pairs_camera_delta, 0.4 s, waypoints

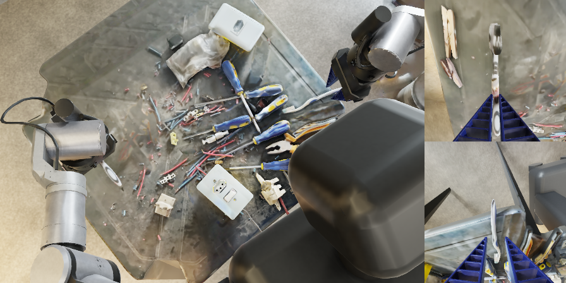R 291 -122 1279, -17 24 95, 34 92 -18, 30. L -266 41 1236, -5 12 99, 78 -61 11, 12. Camera 1276, 0 -19 -98

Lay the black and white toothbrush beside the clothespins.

R: position x=+0 y=-1 z=+0 rotation rx=+0.1 ry=+0.4 rz=-0.1 grip=-1 | L: position x=-49 y=+16 z=+27 rotation rx=+0.0 ry=+0.9 rz=+5.4 grip=-5
